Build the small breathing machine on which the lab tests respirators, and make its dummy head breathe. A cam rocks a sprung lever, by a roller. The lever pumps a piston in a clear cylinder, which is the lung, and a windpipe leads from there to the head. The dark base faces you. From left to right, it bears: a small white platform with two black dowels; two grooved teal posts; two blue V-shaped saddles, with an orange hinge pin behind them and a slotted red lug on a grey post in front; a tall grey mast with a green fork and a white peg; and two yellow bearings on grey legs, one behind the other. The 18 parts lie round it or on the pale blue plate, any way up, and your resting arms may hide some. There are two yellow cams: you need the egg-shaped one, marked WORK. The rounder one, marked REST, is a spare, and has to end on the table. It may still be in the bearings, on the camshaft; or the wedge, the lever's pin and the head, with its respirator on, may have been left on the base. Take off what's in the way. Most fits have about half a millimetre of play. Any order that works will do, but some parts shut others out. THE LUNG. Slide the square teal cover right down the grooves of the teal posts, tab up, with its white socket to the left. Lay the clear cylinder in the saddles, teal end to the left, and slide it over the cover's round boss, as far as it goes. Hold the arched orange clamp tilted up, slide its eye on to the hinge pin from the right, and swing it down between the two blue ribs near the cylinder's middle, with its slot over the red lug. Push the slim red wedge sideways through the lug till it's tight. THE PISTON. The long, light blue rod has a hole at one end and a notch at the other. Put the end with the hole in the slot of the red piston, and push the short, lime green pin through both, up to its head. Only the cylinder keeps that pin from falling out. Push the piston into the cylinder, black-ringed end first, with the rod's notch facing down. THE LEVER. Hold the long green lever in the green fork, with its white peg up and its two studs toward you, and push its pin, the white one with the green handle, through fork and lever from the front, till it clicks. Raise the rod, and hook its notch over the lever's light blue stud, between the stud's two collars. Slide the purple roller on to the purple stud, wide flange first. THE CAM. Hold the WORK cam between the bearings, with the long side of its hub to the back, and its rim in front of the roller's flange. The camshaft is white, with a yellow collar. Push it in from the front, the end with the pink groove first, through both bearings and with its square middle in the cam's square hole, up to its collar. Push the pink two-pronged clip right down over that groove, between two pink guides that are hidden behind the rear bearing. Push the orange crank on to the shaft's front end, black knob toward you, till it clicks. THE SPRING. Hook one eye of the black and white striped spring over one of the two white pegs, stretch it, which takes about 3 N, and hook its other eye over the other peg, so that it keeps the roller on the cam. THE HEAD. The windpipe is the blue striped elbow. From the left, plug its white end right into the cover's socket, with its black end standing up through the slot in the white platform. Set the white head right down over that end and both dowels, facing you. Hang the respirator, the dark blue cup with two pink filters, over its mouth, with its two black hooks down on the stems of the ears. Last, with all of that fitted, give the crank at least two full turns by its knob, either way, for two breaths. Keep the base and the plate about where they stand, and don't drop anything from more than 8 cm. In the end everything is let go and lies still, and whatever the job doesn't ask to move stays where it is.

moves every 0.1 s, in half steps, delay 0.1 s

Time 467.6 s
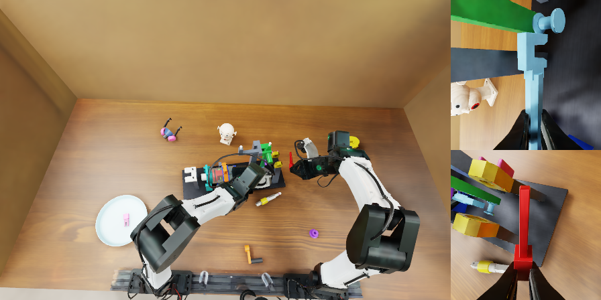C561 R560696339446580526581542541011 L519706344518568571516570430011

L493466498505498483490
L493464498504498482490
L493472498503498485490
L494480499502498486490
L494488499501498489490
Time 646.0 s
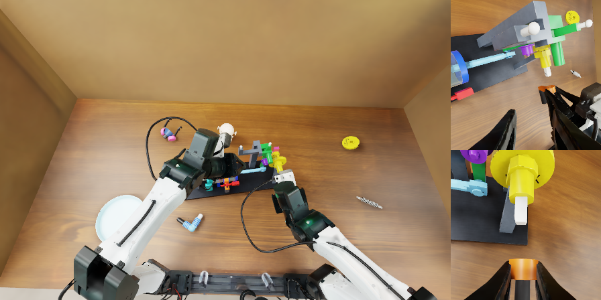C561 R552695322510570571595473513021 L512667329568565532573434479031

R489486519 L528554470530544509500
R491484520505500503490 L529568472526544510500
R492484519505500503490 L529568472524544511500
R492486519 L529570472526544510500
R493488513 L528566470527544509500
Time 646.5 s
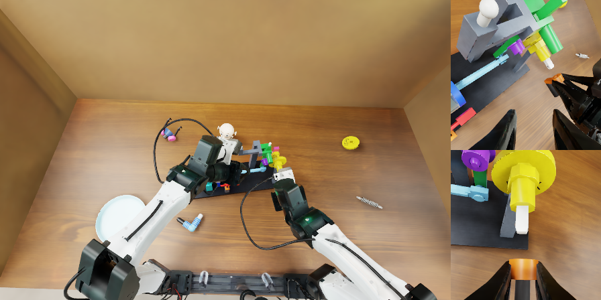C561 R552694324509569572596474514021 L517673328574561530566445449031

R496494508 L528562468527542509500
R498496504 L526558469529542508500
L526558469529542508500
L525560470530542509500
L526560469530542509500
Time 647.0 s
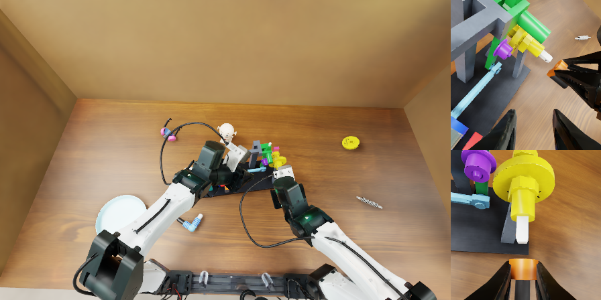C561 R551693325508568573596474514021 L520678327578557527554460426031

L525560467532542508500
L524560469531542506500
L522560467531542506500
L521560465532542508500
L521562463532540508500
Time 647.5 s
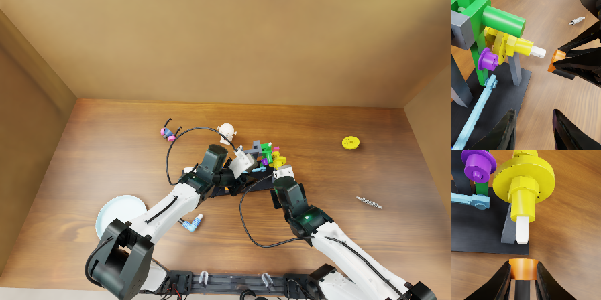C561 R551693325508568573596474514021 L524683327582552523537482409031

L521562463533540507500
L519566459533540507500
L518568458532540508500
L515566455528538506500
L514560456523532507500
